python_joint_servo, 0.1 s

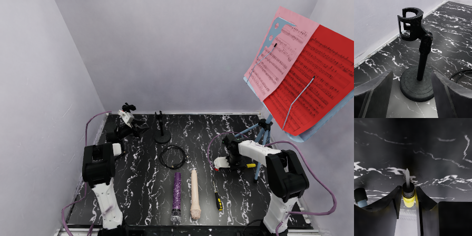R joints 17 109 69 -51 12 -84, 332 -282 26, 3 -20 -98, 98 18 0, 17. L joints 12 122 67 61 66 -7, 515 252 167, 59 -81 7, -81 -59 1, 54. Camera -108 71 885, 69 0 -73, 0 -100 0
right.servo_j([0.295, 1.907, 1.197, -0.886, 0.201, -1.472])
right.gripper.move(0.017)
left.servo_j([0.217, 2.130, 1.177, 1.067, 1.148, -0.117])
left.gripper.move(0.054)

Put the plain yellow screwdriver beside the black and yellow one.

right.servo_j([0.323, 1.872, 1.251, -0.924, 0.183, -1.380])
right.gripper.move(0.000)
